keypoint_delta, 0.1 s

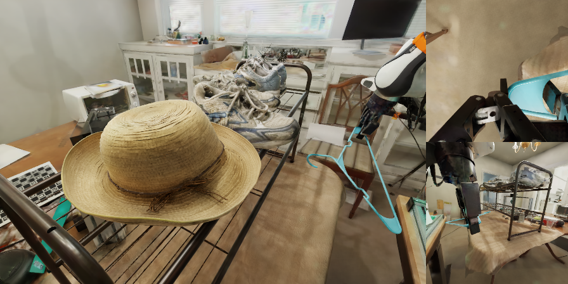R 564 397 706, -7 97 22, -43 17 -89, 42. Camera 550, -1 52 86, 100 2 0

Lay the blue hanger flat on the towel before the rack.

R480521500495511448527495520
